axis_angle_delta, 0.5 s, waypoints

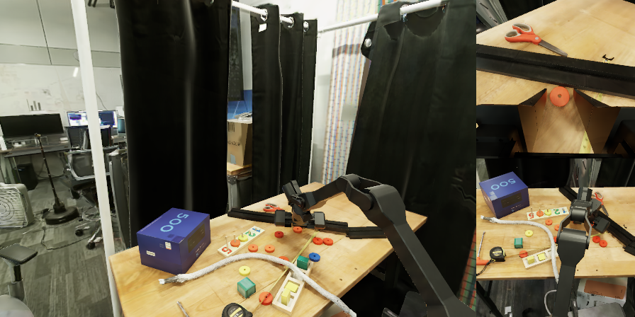R 519 -276 31, 41 -55 -72, -80 -60 0, 44. Camera 51 474 541, 71 -65 -25, -68 -73 -3

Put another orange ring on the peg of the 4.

position: 0.0 0.0 -1.7; rotation: -0.21 0.02 0.98 0.3; gripper: 4.4
